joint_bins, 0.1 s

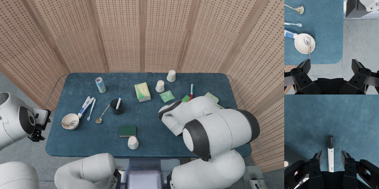R joints 8 1 9 -166 62 178 70, 353 -218 60, 19 8 -98, -35 94 1, 40. L joints 19 -49 31 -154 23 108 78, 190 514 312, 3 -1 -100, -100 -1 -3, 85. Camera -98 -4 1145, 53 3 -85, 4 -100 -1

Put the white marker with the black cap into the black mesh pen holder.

128 128 128 128 128 128 128 121 128 128 128 128 128 128 128 255
